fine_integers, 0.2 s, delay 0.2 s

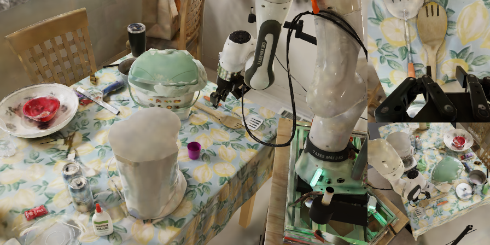R 376 -290 99, 18 -16 -97, 44 89 -7, 48. Camera 198 908 1058, 20 -72 -66, -96 -26 0
37645,-29050,9940,6532,28473,-1778,4761

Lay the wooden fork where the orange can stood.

37768,-30175,8791,6598,28146,-1016,4787
